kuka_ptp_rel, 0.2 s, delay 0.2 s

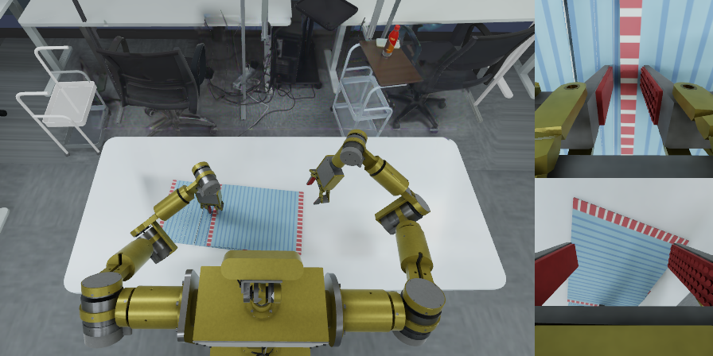R joints -28 77 -143 92 71 -105 -38, 462 -195 192, -8 27 -96, -97 -25 1, 82. L joints -127 -91 142 -91 -31 114 -55, 456 219 23, -1 0 -100, -8 -100 0, 26. Camera -111 -1 1320, 49 -1 -87, 1 -100 2

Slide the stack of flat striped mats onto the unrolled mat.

R: GRIP(82.8)
L: GRIP(27.0)
